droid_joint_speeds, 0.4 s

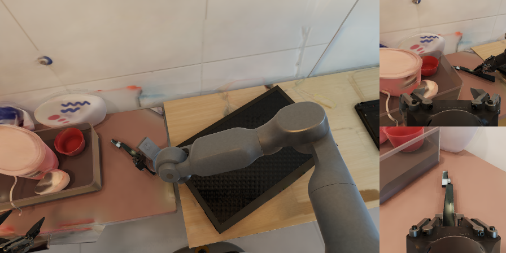R joints -161 -80 99 90 108 -16 40, 502 190 30, 47 44 -76, 69 -73 0, 23. L joints 141 -50 -112 -123 -59 29 46, 300 444 259, 74 -32 -59, -38 -92 1, 89. Camera 129 56 927, 45 -9 -89, -19 -98 0

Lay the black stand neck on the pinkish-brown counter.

[0.02, -0.05, -0.11, -0.05, 0.03, 0.10, -0.05, 1.00, 0.19, 0.02, -0.04, 0.00, -0.12, -0.15, -0.08, 0.24]
